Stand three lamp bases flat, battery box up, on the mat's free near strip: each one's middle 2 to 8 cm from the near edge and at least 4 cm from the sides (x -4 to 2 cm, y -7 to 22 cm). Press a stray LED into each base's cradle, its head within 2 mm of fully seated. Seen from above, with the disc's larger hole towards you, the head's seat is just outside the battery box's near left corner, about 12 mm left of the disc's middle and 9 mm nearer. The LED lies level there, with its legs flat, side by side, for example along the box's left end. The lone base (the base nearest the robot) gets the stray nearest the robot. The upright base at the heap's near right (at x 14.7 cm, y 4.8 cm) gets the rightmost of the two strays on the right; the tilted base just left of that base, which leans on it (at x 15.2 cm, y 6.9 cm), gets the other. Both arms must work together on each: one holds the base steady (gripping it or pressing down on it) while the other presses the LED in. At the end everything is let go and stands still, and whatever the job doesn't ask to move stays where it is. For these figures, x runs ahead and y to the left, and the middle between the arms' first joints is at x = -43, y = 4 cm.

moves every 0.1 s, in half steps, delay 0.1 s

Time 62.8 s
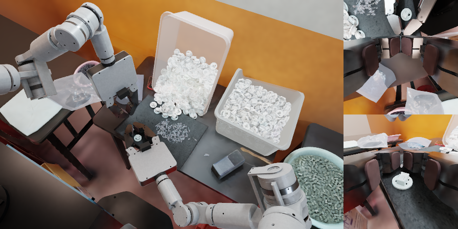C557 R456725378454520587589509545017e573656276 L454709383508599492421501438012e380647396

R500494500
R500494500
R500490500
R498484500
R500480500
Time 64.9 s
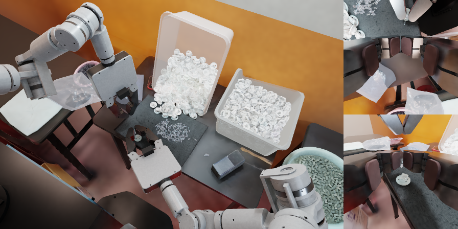C557 R460719370453519586588506547017e579651273 L454709383508599492421501438012e380647396

R500506500
hold
hold
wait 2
R500502500 L499502494
R500504500 L500502488500498500500
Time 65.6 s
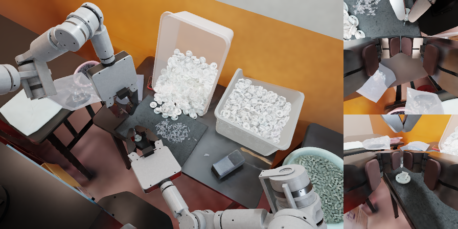C557 R460720370453519586588507547017e579652273 L454709383509599492421502438012e379648395

R502506500 L500510486500496500500
R502508500 L498516487500496500500
R500508500 L498520489500496500500
R498506500 L499522492
R500504500 L499520496
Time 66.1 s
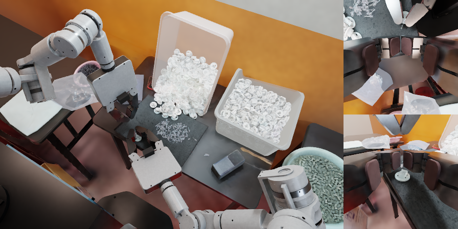C557 R460722371453519586588506547017e578653273 L454712380509599492423502436012e379651394

R500504500 L500518498498498500500
R500502502502500500509 L500514498e500520488
R500500500502500500509 L498510500e504520487
L500508498
L500508498
